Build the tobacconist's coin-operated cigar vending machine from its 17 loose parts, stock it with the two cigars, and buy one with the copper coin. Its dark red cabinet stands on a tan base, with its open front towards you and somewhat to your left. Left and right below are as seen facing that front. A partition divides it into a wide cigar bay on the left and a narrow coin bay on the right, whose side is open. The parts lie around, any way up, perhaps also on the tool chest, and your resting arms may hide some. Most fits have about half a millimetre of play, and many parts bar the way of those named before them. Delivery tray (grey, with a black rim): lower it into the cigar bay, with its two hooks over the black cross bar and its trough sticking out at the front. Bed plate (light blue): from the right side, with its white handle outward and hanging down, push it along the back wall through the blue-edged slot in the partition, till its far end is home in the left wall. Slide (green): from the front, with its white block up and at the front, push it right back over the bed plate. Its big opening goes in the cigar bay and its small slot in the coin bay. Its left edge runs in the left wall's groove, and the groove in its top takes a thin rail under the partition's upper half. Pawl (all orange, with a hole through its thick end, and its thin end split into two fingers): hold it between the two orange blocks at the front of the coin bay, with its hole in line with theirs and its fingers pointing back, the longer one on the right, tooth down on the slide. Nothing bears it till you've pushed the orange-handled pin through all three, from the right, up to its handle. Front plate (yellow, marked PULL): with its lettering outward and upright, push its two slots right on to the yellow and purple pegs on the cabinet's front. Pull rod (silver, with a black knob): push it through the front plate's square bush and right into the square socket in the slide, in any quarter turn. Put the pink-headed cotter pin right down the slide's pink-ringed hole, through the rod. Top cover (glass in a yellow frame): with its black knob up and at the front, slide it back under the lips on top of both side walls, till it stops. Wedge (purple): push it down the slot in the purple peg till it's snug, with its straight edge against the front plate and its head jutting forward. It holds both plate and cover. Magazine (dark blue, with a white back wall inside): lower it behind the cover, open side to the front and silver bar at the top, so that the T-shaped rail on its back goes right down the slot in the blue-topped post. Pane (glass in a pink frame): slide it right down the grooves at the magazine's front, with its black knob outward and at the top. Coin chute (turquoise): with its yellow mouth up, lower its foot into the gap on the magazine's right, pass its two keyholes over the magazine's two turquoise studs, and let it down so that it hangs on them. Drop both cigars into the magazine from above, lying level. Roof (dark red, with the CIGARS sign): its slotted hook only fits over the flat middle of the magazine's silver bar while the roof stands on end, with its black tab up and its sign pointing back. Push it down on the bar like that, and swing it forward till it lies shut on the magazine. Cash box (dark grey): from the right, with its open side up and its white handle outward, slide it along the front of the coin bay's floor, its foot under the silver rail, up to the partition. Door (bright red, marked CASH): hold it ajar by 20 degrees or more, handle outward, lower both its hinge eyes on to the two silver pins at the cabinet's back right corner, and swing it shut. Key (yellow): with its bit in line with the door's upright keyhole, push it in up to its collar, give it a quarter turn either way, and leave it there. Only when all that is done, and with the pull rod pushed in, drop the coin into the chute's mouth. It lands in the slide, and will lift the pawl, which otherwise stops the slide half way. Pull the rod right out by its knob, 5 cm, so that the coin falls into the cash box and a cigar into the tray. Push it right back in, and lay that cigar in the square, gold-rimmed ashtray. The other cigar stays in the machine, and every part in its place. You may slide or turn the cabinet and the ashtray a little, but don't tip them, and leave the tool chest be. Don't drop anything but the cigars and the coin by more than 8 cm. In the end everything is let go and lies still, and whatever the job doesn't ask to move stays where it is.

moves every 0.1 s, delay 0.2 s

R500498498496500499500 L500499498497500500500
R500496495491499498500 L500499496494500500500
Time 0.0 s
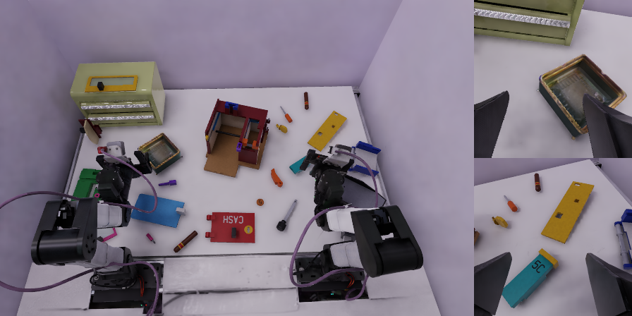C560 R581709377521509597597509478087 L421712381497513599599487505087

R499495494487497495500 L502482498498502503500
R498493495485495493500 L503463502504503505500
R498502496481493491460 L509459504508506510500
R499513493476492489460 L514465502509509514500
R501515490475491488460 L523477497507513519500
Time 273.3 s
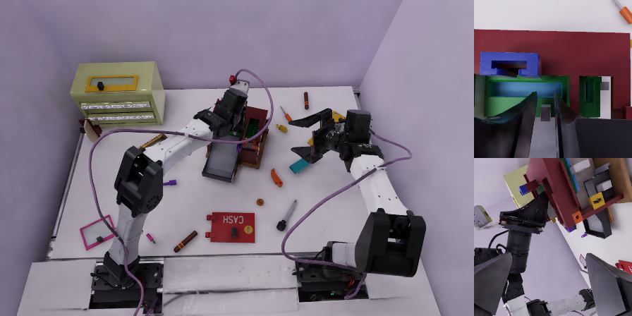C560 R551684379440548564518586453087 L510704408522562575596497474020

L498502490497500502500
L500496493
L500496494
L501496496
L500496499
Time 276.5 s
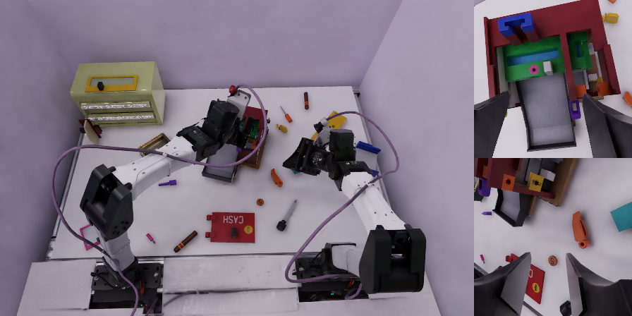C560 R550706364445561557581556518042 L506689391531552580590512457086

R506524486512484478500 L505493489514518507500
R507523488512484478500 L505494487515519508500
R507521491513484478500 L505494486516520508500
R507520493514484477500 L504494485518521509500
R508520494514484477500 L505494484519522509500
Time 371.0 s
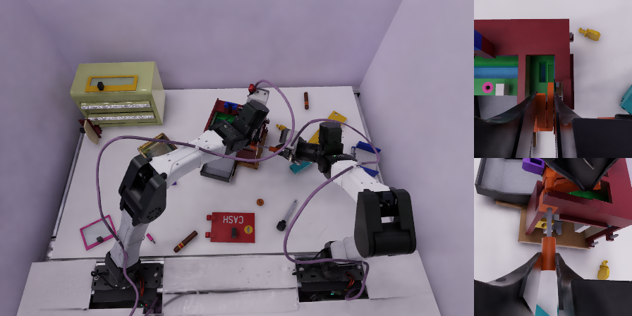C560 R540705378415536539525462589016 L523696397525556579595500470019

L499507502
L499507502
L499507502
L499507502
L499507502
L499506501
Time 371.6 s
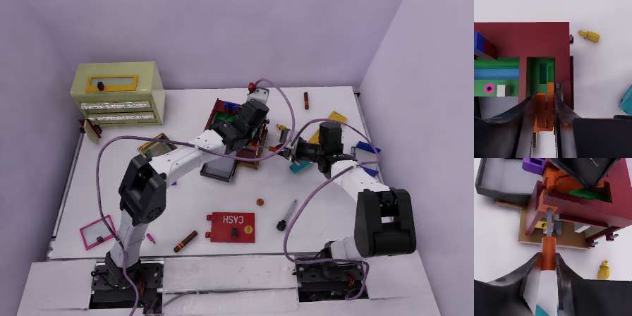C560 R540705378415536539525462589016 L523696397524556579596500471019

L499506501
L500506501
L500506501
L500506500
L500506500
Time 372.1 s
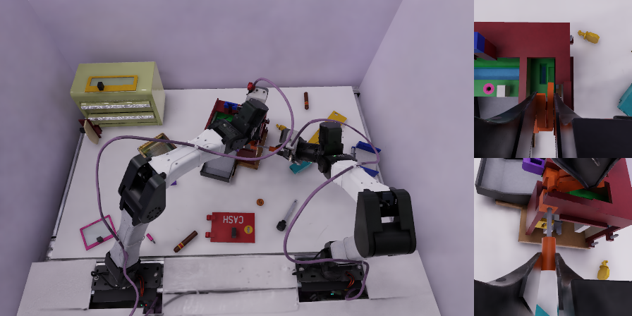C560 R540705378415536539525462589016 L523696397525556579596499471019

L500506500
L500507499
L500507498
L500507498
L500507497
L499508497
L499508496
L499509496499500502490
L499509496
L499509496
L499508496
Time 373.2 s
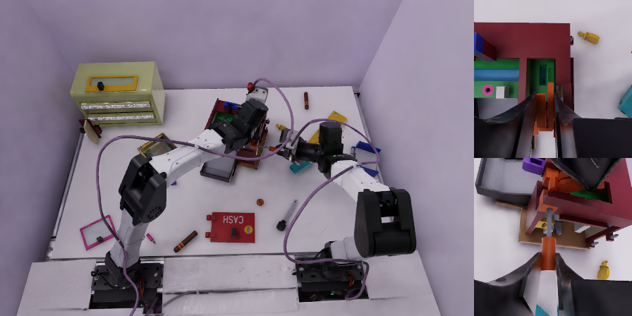C560 R540705378415536539525462589016 L523696398525556579596498471019

L499508496
L499509496
L499508496
L499506496
L499505496
L499504496
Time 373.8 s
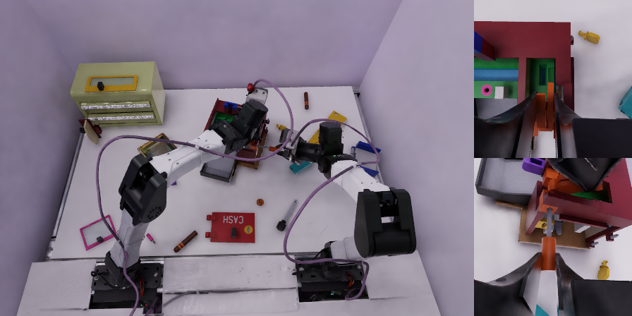C560 R540705378415536539525462589016 L523697398525556579596498471019

L499504496
L498504496
L499504496
L498504496
L498503497
L498503497
L499501498
hold
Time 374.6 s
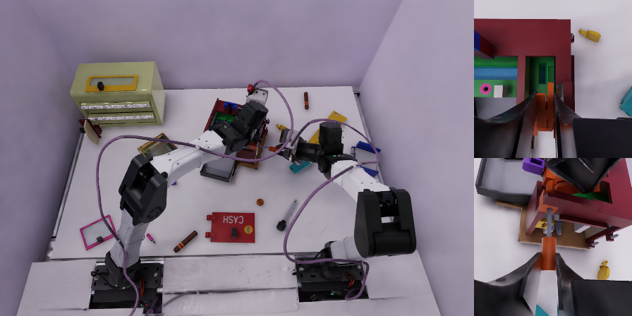C560 R540705378415536539525462589016 L523698397525556579596499471019

hold
hold
hold
hold
hold
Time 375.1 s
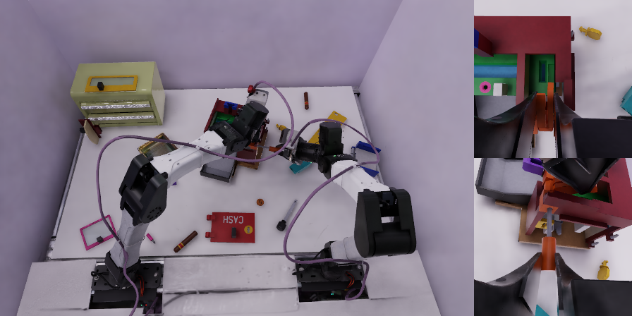C560 R540705378415536539525462589016 L522699397524557579596499471019

L500498501
hold
L500498501
R498500500 L500498501
R496500501
R495500501
R494499501
R493499502
R492499502
R491499503
R491499503
R490499503
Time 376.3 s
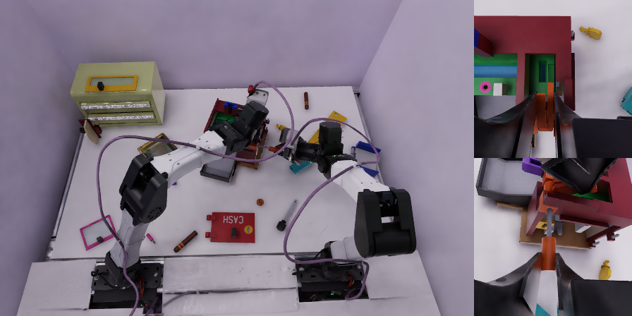C560 R540705378415536539526463589016 L523699397524557579596499471019

R490499503
R490499503
R490499503
R491499503
R492499502
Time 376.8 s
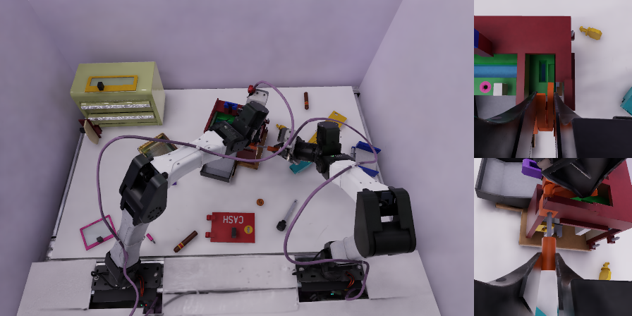C560 R538705379415536539526463589016 L523699397524557579596499471019

R493499502
R493499502
R493499502
R494499502
R495499502
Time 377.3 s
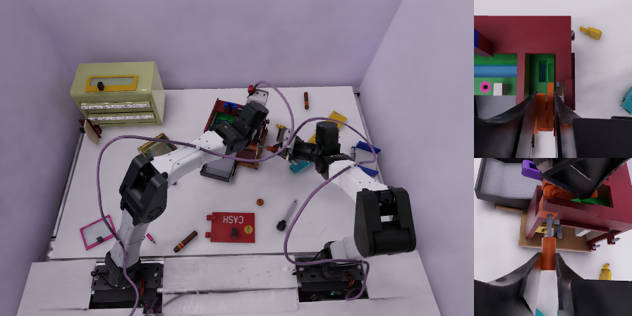C560 R538705379415536539526463589016 L522699397524557579596500471019

R496499502
R496499502
R497499502
R497499502
R497499501
R496499501
R497499501
R497499502
R497499501
R497499502
R496500502
R495500502501498501490
R494500503
R494500503502497501490
R493500504502497501490
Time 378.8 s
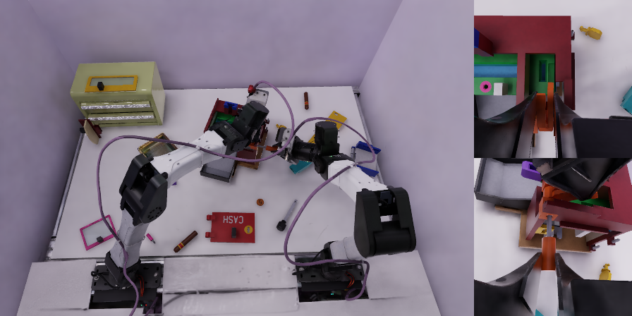C560 R538705379415536540526463589016 L522699397524557579596500471019

R493500504502497501490
R493500503502497501490
R495500502
R496500502
R496500502
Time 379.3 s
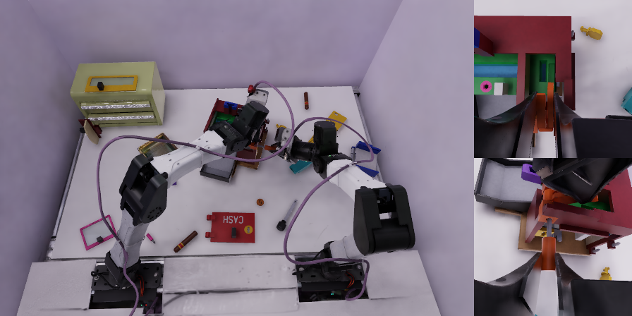C560 R536705379414535539525463589016 L522698397524557579596500471019

R497500502
R497499502
R497500502
R497500502
R497500502
R497500502
R497500502
R497500502
R497500501
R497500502
R497500502
R496500502
R495500502
R494500502
R493500503
R493500503
R494499502
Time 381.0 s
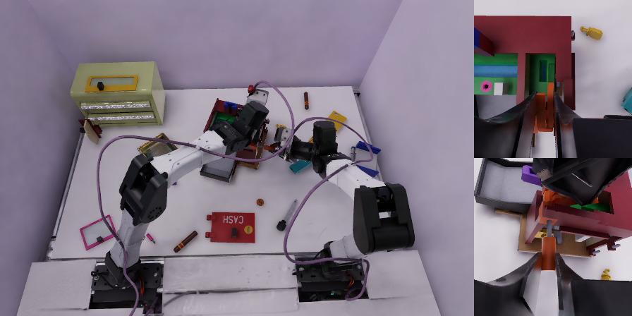C560 R536705380414534538525463589016 L522698397524557579596500471019

R495500502
R495500502
R496500502
R497500501
R497500501
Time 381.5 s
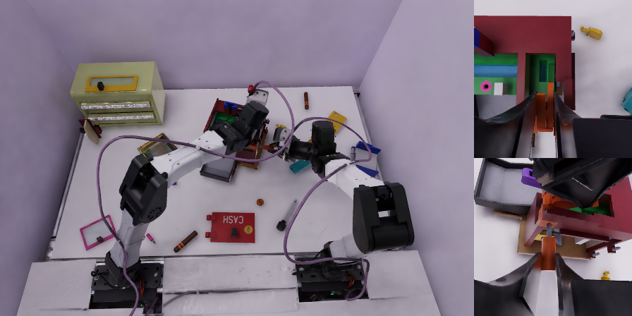C560 R535705380414534538525462589016 L522698397524557579596500471019

R498500501
R498500501
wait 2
L500500500500500500514
L500500500500500500509
L500500500500500500508
L506500498499501497500
L506500498499501497500
L505500498499501497500
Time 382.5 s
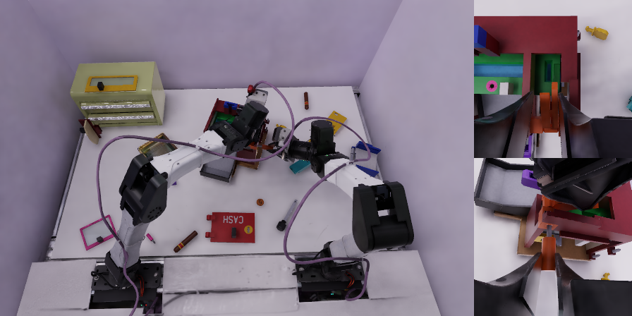C560 R534705380414534538524462589016 L521699397522557579596502472028

L505500498499501497500
L505500498499501497500
L505500498499501497500
L505500498
L505500498
L505500499
L504500499
L504500499
L504500499
L504500499
L504500499
L504499499
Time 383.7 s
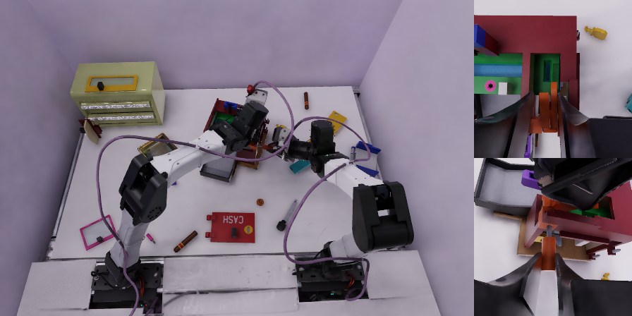C560 R534705380414534538524462589016 L521699397522557579596501472028

L504499499
L503499499
L503499499
L503499499
L503499499
L503499499
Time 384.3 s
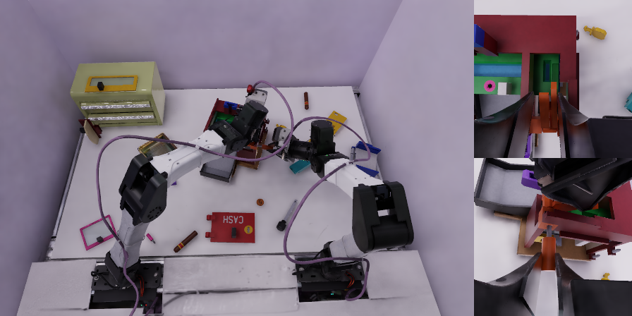C560 R534705380414534538524462589016 L521699397522557579596501472027

L503499499
L503498499
L503498500
L501493493
L498489486
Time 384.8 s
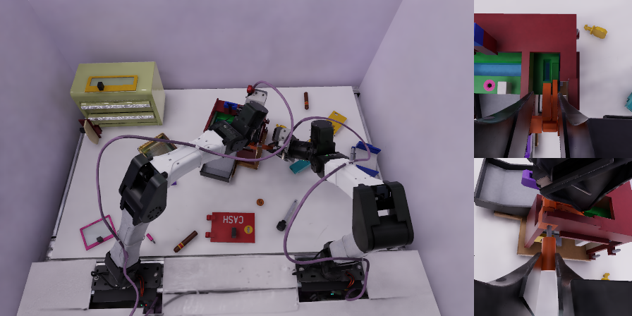C560 R534705380414534538524462589016 L521699397522558578596501472027

L498481481502502499500
L499466478505504498500
L494459481507505499540
L491457485509507500540
L488459490511509502540
L495462491511512500522
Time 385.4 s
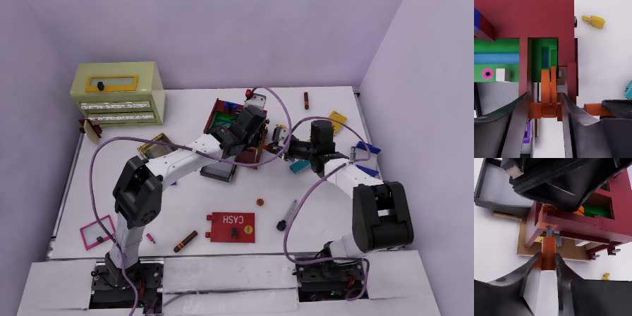C560 R534705380414534538524462589016 L517698393521558579596503471064

L495464496513514501518
L494463499515514502509
L493461500517516502500
L490459502518516503500
L488458502520517504500
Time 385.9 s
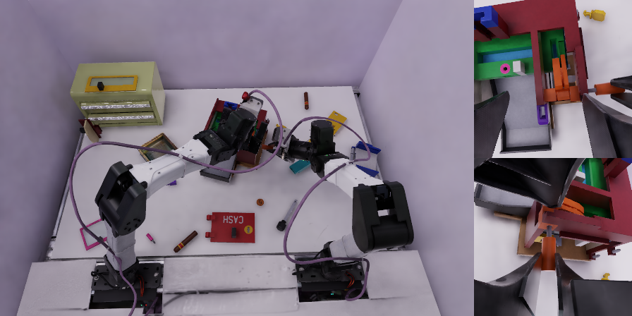C560 R534705380414534538524462589016 L514694388531554578590510458086

L489458500522518504500
L490460496523520506500
L492462493524521506500
L494463491525521507500
L495464489526522507500
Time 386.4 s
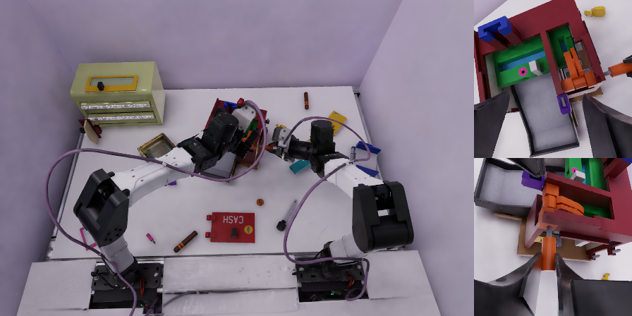C560 R534705380414534538524462589016 L509691387540547579581523446086

L495466488526521507500
L495466488527521507500
L495467487528521507500
L495468486528521507500
L496470484529521506500
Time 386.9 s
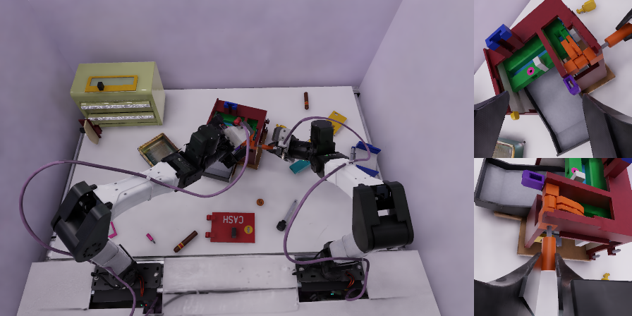C560 R534705380414534538524462589016 L504690380555537575560545434086

L496471483529521506500
L495472481530521506500
L495472480530520506500
L495473479531520506500
L495474477532520506500
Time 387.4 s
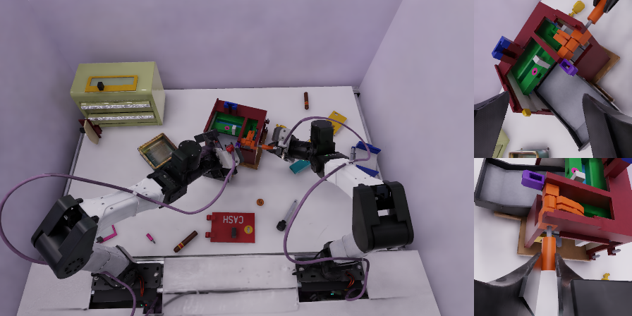C560 R534705380414534538524462589016 L500691372568528568539565435086

L495476476532520506500
L495477475532519506500
L495477474532519505500
L496478475531517504500
L498478480526515503500
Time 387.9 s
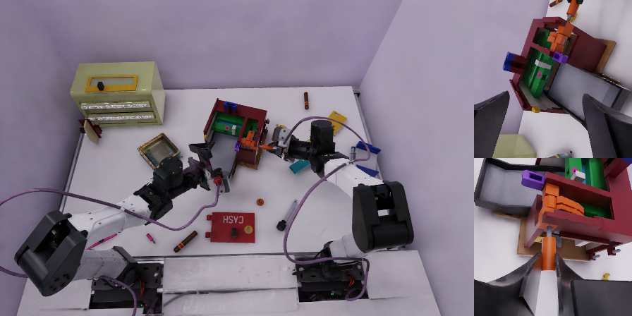C560 R534705380414534538524462589016 L496692364578520559520582446086

L499480485521511502500
L499482489516508501500
L497487491513506500500
L496490492511504500500
L496490494510504500500
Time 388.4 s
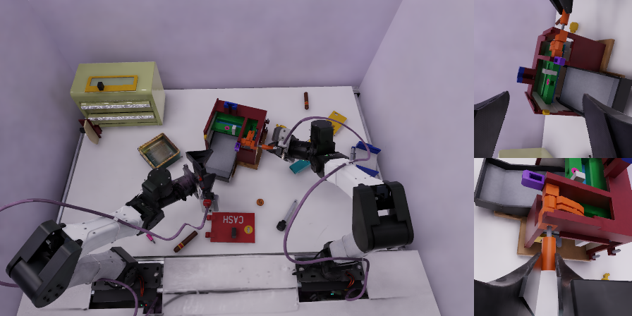C560 R534705380414534538524462589016 L493692357585514551508592461086

L497490494509503500500
L497489494509503499500
L498489495508503499500
L499488496507503499500
L500486498507502498500
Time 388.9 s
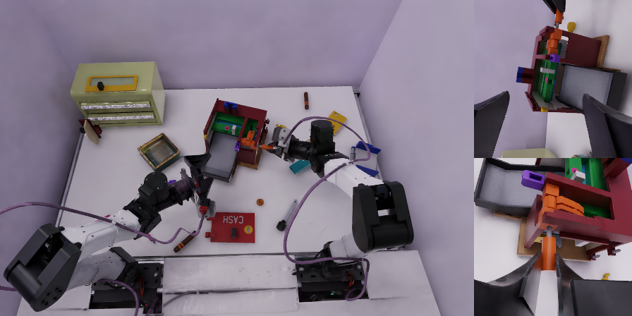C560 R534705380414534538524462589016 L492694355586515550506593463086

L501485498507502498500
L501486499506502498500
L501487499506502499500
L500488499506501499500
L500490500504501499500
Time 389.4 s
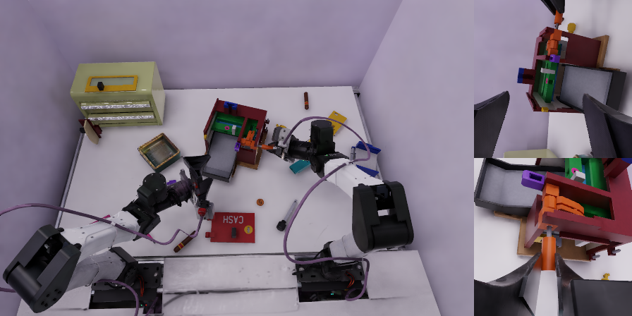C560 R534705380414534538524462589016 L492693355586513549505594465086

L501494500
hold
hold
hold
R499500500
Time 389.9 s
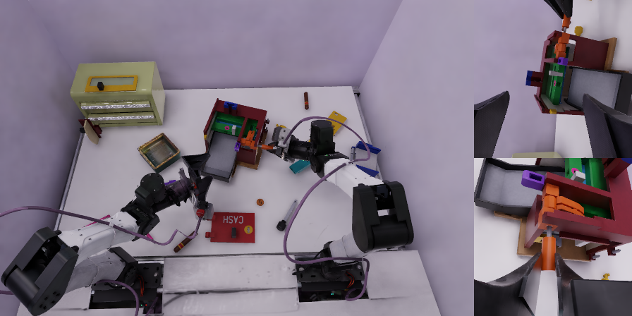C560 R534705380414534538524462589016 L492691354587510548506595469086

R497499501500501499490
R495499501
R494499501500502499490
R493499501
R495499500499503499490
R494499500
R493499501
R496499500
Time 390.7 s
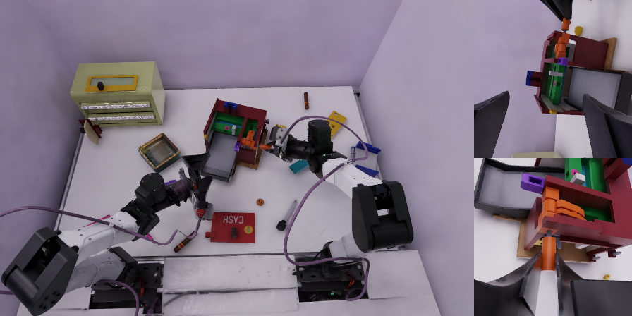C560 R532705381414535538525462589016 L492691354587510548506595469086

R499499499
R498499499
R497499499 L500502500
R497499499 L500502500
R497499499 L500502500
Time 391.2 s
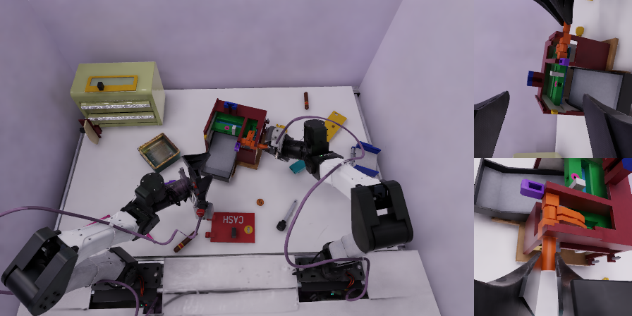C560 R530705381415535539525461589016 L492690355587510548506595469086

R497499499 L500502500
R497499499 L500502500
R497499499
R497499499
R498499499
R497499499
R497499499
R497499499
R497499499
R497499499
R497499499
R498499499
R497499499
R500499500
R502500501
R501500501499501501520
R501500500499501501520
R501500500499501501519
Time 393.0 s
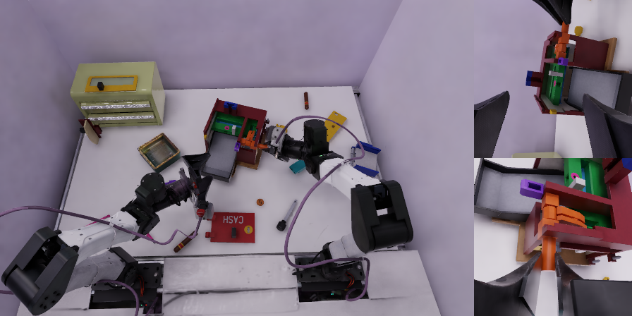C560 R530705381415535540525461589016 L492691355587511548506595469086

R509499505500503500500
R512499507500505500500
R512499507500505500500
R511499506500504500500
R510499505500504499500
R509499505500504499500
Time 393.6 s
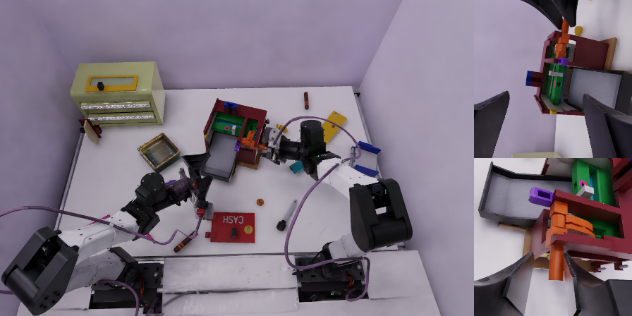C560 R528705379413535536522462590035 L492691355587511548506595469086

R506499503
R504499502
R503499501
R503499502
R502499501
R502499501
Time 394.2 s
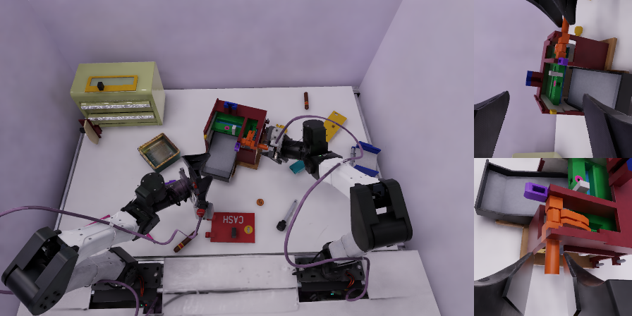C560 R529705380414535538524463590035 L492691355587511548506595469086

R501498501
hold
hold
hold
hold
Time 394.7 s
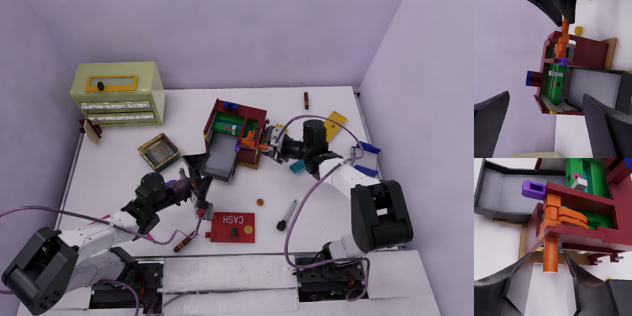C560 R530705380415536539525462589035 L492691355587511548506595469086

R506499495499498500500
R512498489
R519495488498499500500
R521491486499499501500
R524494489498503501540
R527497492497508502540
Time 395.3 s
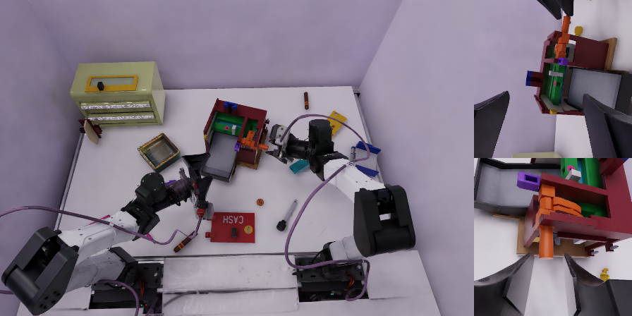C560 R536702380417536542529463588035 L492691355587511548506595469086

R529502496496514502540
R531508498494518503514
R532514504492522503509
R533515511493525504500
R532515516494527504500
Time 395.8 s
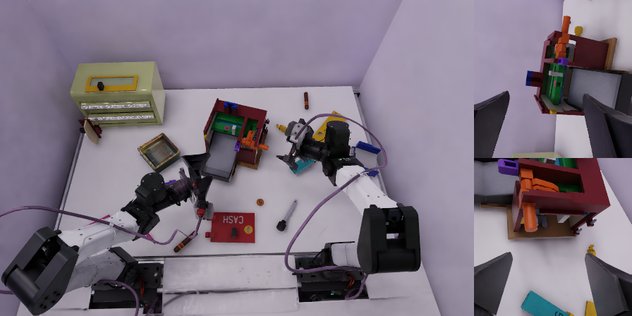C560 R548699380425535556544465582086 L492691355587511548506595469086

R531514518494529505500
R530512521495529505500
R530511523496530505500
R531514524496530506500
R531519524495531506500
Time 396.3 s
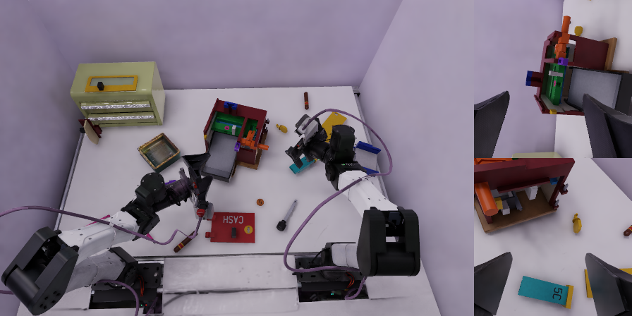C560 R557701385442537573567471568086 L492691355587511548506595469086

R530522523495531507500
R530521522496531506500
R529519522497530506500
R528517522498530506500
R526515523499530506500
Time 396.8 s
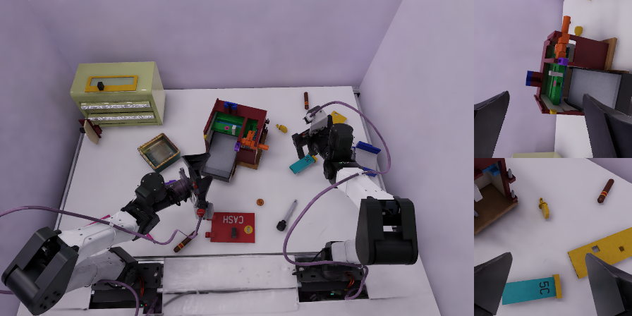C560 R569706394471539587590480539086 L492691355587511548506595469086

R525511524501530506500
R524507526503530506500
R525504527505531506500
R525505526505531506500
R525507525505531506500
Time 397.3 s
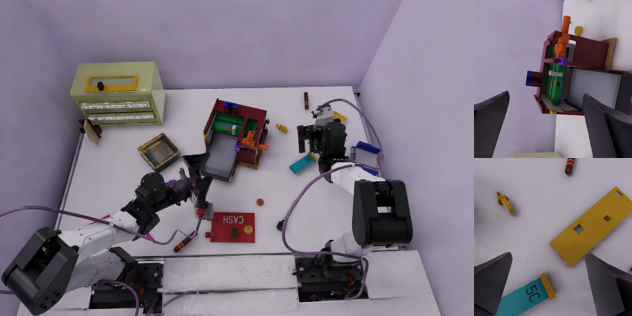C560 R579713400500543590599487507086 L492691355587511548506595469086

R525508523505530505500
R524509521505530505500
R523511519505530504500
R523511518506530504500
R522513516506530504500
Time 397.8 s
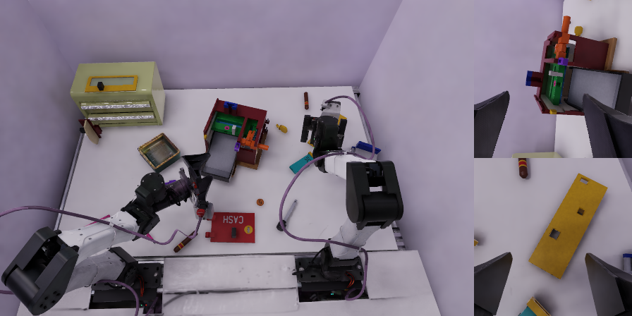C560 R587717407525543586597492476086 L492691355587511548506595469086

R522515514505530504500
R518513515506526503500
R513511515505521502500
R508509511504515501500
R506511507502510500500
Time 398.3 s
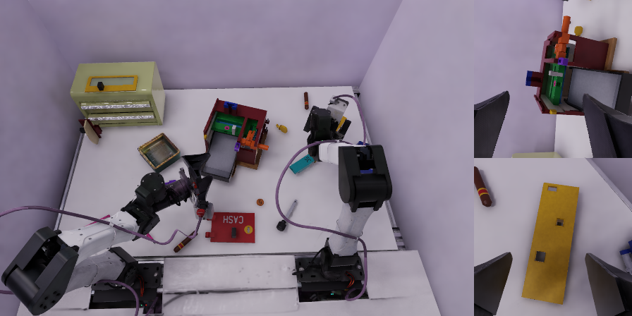C560 R595721415551540576583500444086 L492691355587511548506595469086

R505512504501507499500
R504514503499505499500
R505514504499504499500
R506512505500504499500
R506512505499504499500
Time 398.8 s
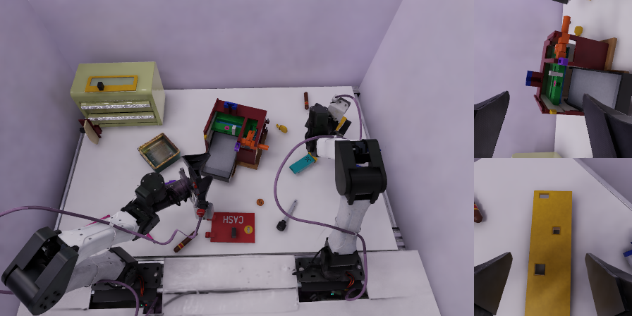C560 R597723417556540573579501438086 L492691355587511548506595469086

R506512504499504499500
R506510502499503498500
R506509500499503498500
R506509498499503498500
R505509499499503498500
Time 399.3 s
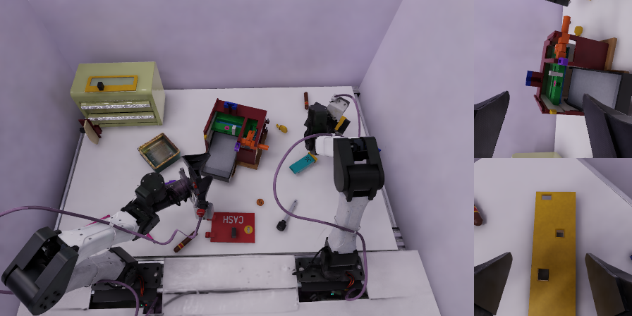C560 R597724419557540572578502438086 L492691355587511548506595469086

R505509499499503498500
R504507499499502498500
R503502500
R502497501
R501496502
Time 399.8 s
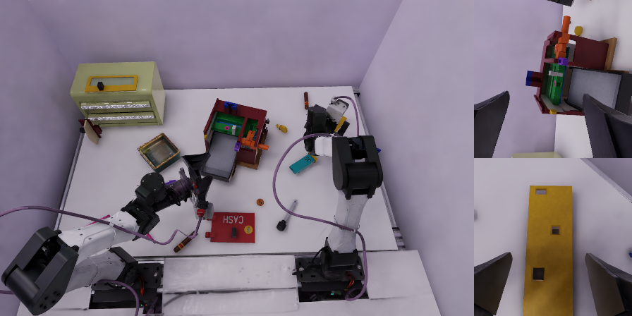C560 R598728418559541570577499436086 L492691355587511548506595469086

R500497501
hold
hold
hold
R503505505
